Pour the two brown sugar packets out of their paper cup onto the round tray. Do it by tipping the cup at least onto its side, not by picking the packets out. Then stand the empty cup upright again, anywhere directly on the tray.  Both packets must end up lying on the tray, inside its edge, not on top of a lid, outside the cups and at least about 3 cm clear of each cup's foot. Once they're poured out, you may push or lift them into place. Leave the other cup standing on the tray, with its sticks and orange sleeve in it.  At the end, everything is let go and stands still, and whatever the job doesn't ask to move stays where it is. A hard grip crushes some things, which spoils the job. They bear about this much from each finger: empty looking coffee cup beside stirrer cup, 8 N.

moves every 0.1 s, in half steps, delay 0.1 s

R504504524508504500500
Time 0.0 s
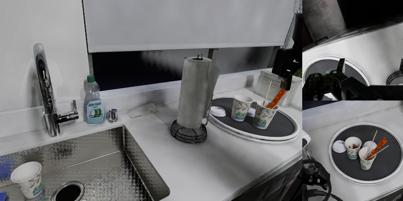C526 R593539351525597507405526485088e644467248

R511510548518506500500
R517518574528510500500
R527528590534514500500
R529532586532514498500
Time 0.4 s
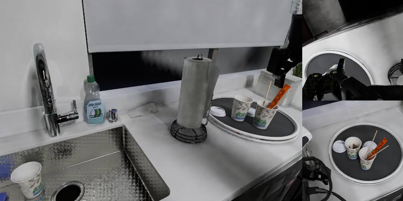C526 R593540358524596514404525489088e643467248

R529538584534514498500
R527542586536514498500
R523542578534514498500
R523546578536514498500
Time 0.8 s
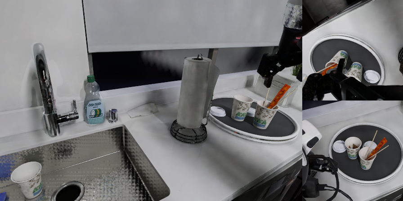C526 R596545371524593528403525500088e640466250

R521548578536514498500
R521548574534512498500
R519552574534512498500
R519556576536514498500
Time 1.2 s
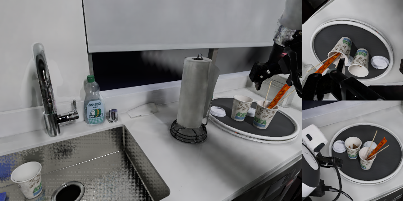C526 R598551382526587541404524510088e636465254

R517554570534512498500
R515558568534512500500
R513560570534514500500
R511558566532512502500
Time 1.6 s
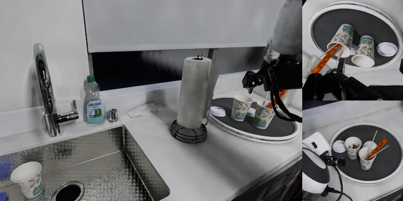C526 R600559393530578554405522521088e630464261

R509562566532512502500
R507564570534512504500
R503558568532512504500
R497562572532510506500
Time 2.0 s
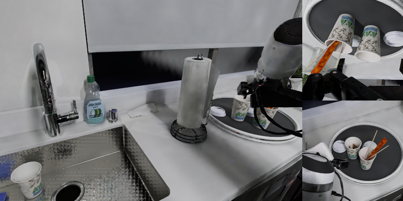C526 R602568402535568565407519531088e625464272

R497562578532512506500
R495558576532512506500
R493560574530512508500
R493558570528510508500
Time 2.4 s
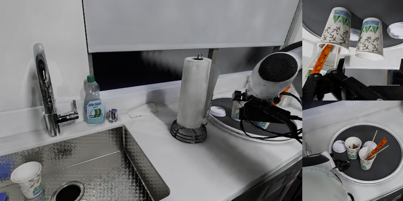C526 R604576411539556573409514538088e629465289

R493554564526510508500
R493548554522508506500
R489536540516506504500
R488528532514504504500
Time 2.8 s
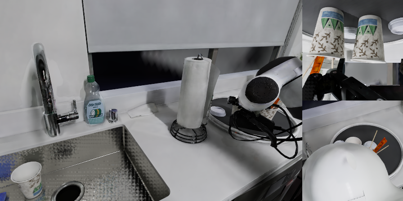C526 R604584419542548577410507544088e636469307

R492518528514504502500
R496514526514502500500
R498512524512502500500
R500512522512502500500
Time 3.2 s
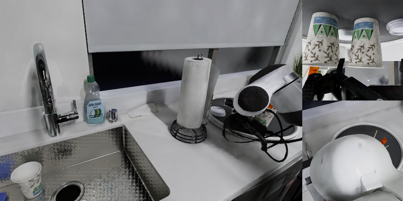C526 R604588422543545579411503546088e638473315

R500510522512502500500
R500510522512502498500
R498508516510502498500
R498504512508500498500
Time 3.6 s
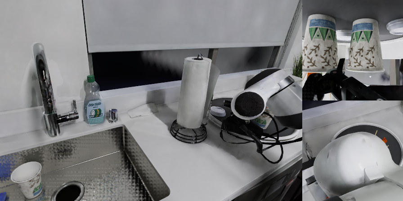C526 R604590424544542580412501548088e639476319

R498500510506500498500
R500494508
R500492508
R500492506
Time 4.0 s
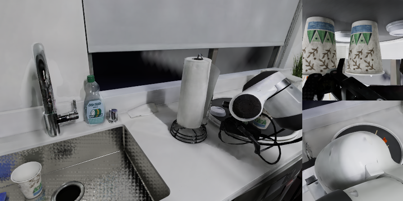C526 R604591425544541580412501548088e639477321

R500494504
hold
hold
hold
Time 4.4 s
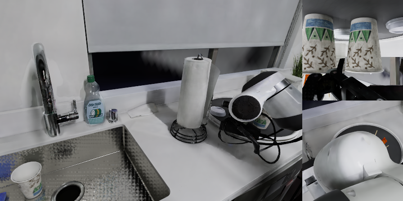C526 R604590425544539581412501548088e639477321

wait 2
R506514518502504500500
R512526536502510500500
R521538554502516500500
R527548564502520500500
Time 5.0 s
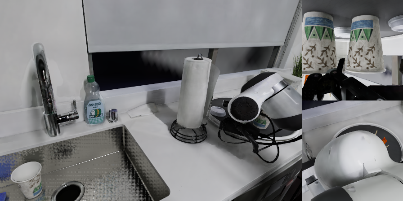C526 R606591429547537580414500551088e639480325

R529550566500520500500
R531548564500518500500
R529540554500514500500
R527532546498512500500
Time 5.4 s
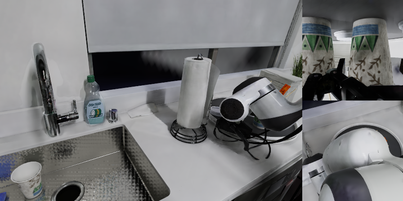C526 R611596436554535576419499558088e639486332

R520524534498508500500
R514518526
R510512518
R506508512
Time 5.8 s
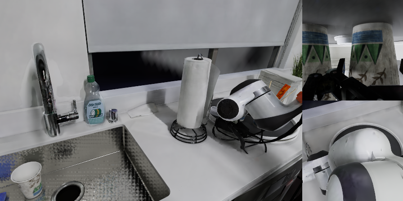C526 R614599441557535574421498562088e640491336

R504506506496498498490
R500504504496498498490
R500504502496498498491
R500504502
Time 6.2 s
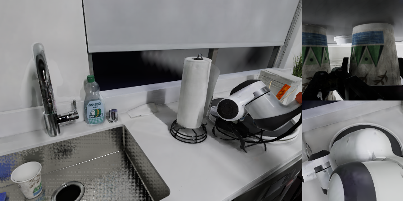C526 R615600442557535574421498562078e640492337

R500504502
R500504502
R500504502
hold
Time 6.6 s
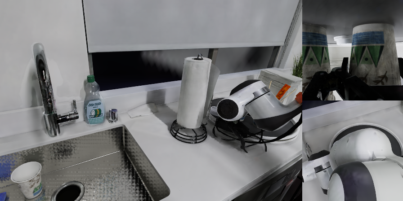C526 R615600442557535574421499561078e640492337

hold
hold
R498488502
R496474502
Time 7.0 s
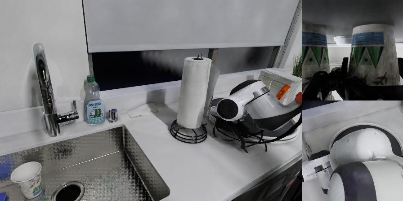C526 R615600442557536574421500561078e641492337

R496456502
R494442500
R490418506500492502500
R488402510498486502500
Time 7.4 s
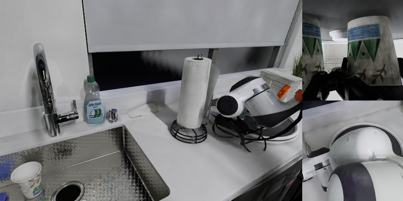C526 R613596445556535575420500560078e640490336

R492384520498478502500
R498374526498472500500
R506404514500478500500
R508438498500486498500
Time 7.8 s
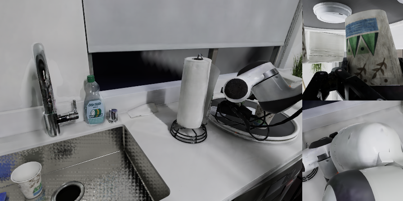C526 R611581451547537581414499550078e641484329

R506472484500494498500
R502492478
R502498478
R504494482
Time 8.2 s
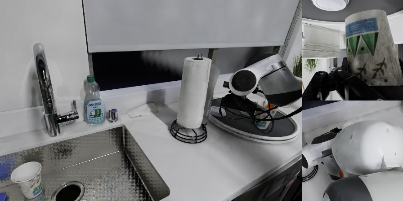C526 R611577452543537582412500547078e642480326

R506490486
R506488490
R504490494
R502496498
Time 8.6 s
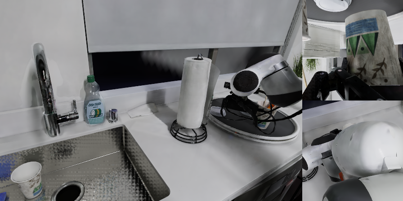C526 R611576450543537582411501546078e642479324

hold
hold
hold
hold
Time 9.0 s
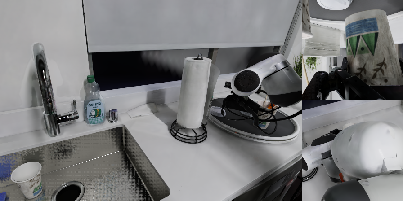C526 R612576450543536582411501546078e642479323

R490512480506498506500
R479522458510496508500
R475544442512494512500
R475556436514494512500
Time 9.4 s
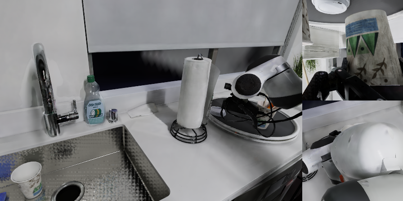C526 R610578447541536584411496545078e642479323

R481552444516496510500
R487550460516496510500
R488548478514498508500
R492542492512498506500
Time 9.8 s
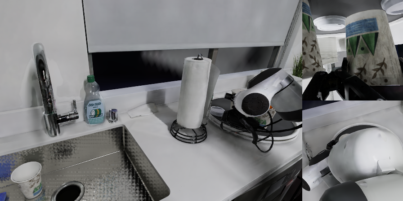C526 R607587439535533588410487541078e642479324

R494540502508500504500
R496538506e515534542
R496532508e517534540
R496530508
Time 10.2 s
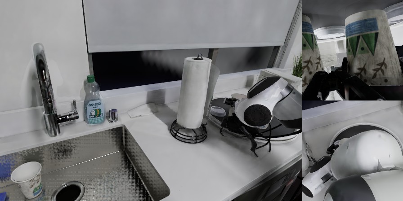C526 R607592437533531589409484539078e643481326

R496528508
R498524510
R498522510494504492500
R498520508488502484500e516526528
